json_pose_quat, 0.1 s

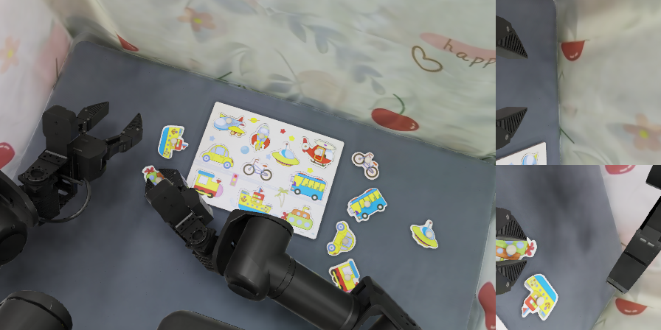R 315 240 24, 39 67 -63, 86 -50 0, 25. L 404 332 117, 79 -4 -61, -5 -100 0, 63. Camera 173 -3 1015, 23 7 -97, 31 -95 0
{"right": {"position": [0.315, 0.240, 0.024], "rotation": [0.213, -0.784, -0.450, -0.371], "gripper": 0.025}, "left": {"position": [0.404, 0.332, 0.117], "rotation": [0.011, 0.898, -0.023, 0.439], "gripper": 0.063}}

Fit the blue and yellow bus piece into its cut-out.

{"right": {"position": [0.315, 0.238, 0.031], "gripper": 0.026}, "left": {"rotation": [0.010, 0.898, -0.022, 0.439], "gripper": 0.064}}
